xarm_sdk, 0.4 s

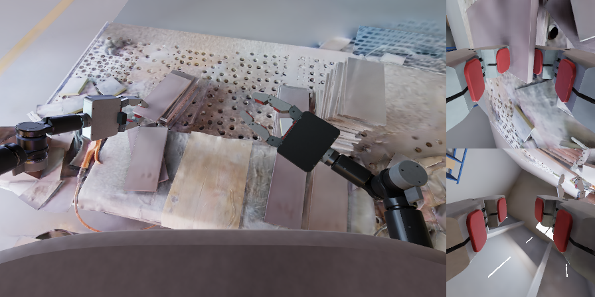R 518 -81 229, 65 76 0, -67 58 -47, 52. L 655 349 33, 67 -35 -66, -57 32 -76, 22. Base. Camera 79 -2 760, 47 1 -88, 0 -100 -1
right.set_servo_cartesian([518.1, -81.0, 229.0, -90.1, 62.3, -40.9])
right.set_gripper_position(419)
left.set_servo_cartesian([655.3, 349.3, 33.3, -131.0, 0.6, -118.3])
left.set_gripper_position(180)
base.move(0.0, 0.0, 0.0)

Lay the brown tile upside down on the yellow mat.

right.set_servo_cartesian([518.1, -81.2, 229.0, -90.0, 62.2, -41.0])
right.set_gripper_position(404)
left.set_servo_cartesian([650.8, 350.6, 40.5, -124.9, 1.1, -118.3])
left.set_gripper_position(117)
base.move(0.0, 0.0, -0.1)
